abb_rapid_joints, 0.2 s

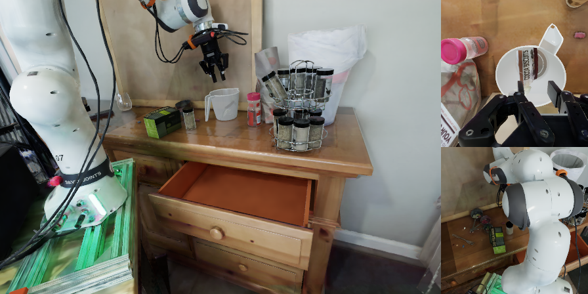R joints 9 11 29 -111 -21 120 7, 509 315 179, 14 -15 -98, -64 74 -20, 40. Camera 206 -599 347, 26 85 -46, 94 -34 -9
MoveAbsJ [8.8,10.6,28.8,-111.4,-20.5,120.1,7.0], vmax, fine, tool0;
g_MoveTo 39.7;

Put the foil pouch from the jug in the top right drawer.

MoveAbsJ [8.7,11.8,29.0,-110.2,-20.6,119.7,7.1], vmax, fine, tool0;
g_MoveTo 39.8;
